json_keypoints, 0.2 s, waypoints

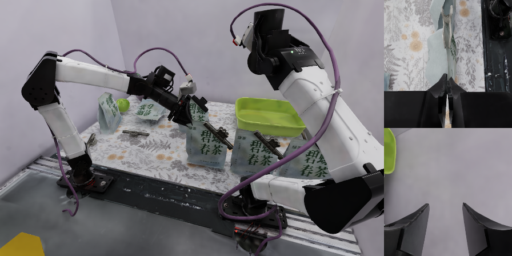R 219 -360 436, 89 -45 -8, -10 -36 93, 48. L 197 -66 190, -5 -87 -48, -100 4 2, 1. Camera -365 -186 576, 80 17 -57, 20 -98 -1
{"right": {"points": [112.3, -306.2, 445.8, 222.4, -347.9, 404.6, 215.7, -372.3, 467.8]}, "left": {"points": [202.9, 38.7, 247.8, 187.0, -65.7, 190.0, 207.6, -66.6, 189.6]}}

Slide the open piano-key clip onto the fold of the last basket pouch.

{"right": {"points": [112.1, -306.4, 445.8, 222.2, -348.2, 404.7, 215.6, -372.5, 467.8]}, "left": {"points": [203.1, 38.9, 242.7, 187.7, -66.4, 186.4, 207.7, -67.3, 186.1]}}
